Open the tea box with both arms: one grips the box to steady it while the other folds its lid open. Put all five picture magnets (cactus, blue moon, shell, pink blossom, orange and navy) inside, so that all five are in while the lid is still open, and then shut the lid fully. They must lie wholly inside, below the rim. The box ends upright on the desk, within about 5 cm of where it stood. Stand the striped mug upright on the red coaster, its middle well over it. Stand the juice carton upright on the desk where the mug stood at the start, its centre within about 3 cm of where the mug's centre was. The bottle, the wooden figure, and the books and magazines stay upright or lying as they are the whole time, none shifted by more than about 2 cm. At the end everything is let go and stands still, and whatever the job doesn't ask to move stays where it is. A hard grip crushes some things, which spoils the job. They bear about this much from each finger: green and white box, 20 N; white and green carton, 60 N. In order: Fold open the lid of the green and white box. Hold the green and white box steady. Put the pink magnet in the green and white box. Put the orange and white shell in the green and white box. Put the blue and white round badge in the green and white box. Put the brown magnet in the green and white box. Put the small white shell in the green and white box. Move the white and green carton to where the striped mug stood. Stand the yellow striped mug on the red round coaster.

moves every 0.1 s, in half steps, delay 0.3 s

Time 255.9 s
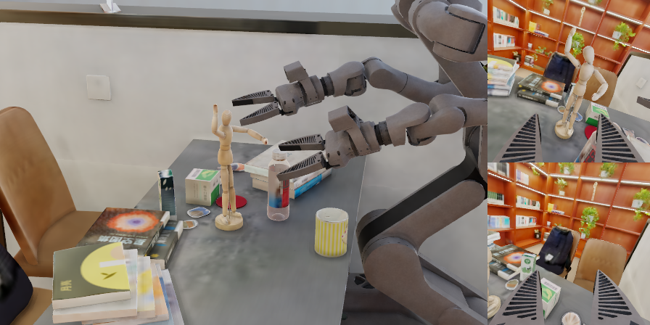C523 R495661712405526484478480595100e658653737 L521669644408535518508470595103e683619619

R457490438514474495500 L482504541510502496500
R462488454512478497500 L481500535506500496500
R464490454514476497500 L478498539508500496500e472542497
R463494442518470493500 L474500545508502496500e466550499
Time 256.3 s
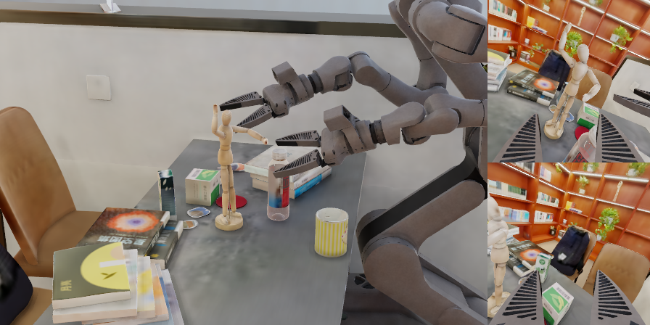C523 R488661699410531470461473588100e641661742 L519669650409535522509463592103e681624620

R470490463512480495500 L481498533506502498500
R471486471514480495500 L479500531500502498500
R476498455518472491500e381490527 L474504541494504496500
R470494459522470491500e365478534 L468504545490506496500
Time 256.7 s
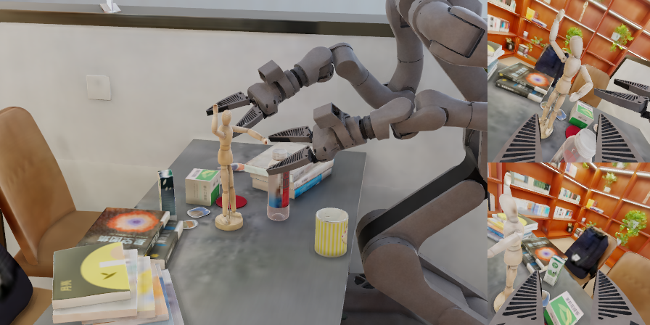C523 R482661689418538458445467577100e619665748 L515670658410537525508458590103e675632621

R471494467524472491500 L466502546490504496500
R475494477526472493500 L466500542486504499500
R477494483528472493500 L468500539482506501500
R480496491530474495500 L470504537482506501500
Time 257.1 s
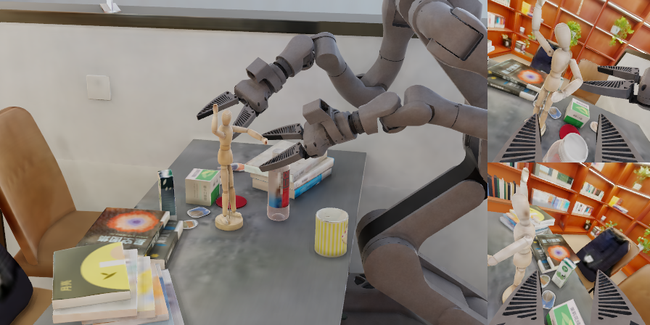C523 R478662680430550448429464561100e597662754 L511672666412541525508461592103e667642622

R480494499530476497500e399434530 L470504537482506501500
R484496503530476497500e411430528 L473504533482504501500
R484496505532476499500 L475504527480504501500
R488494509532476499500 L477504525480504501500
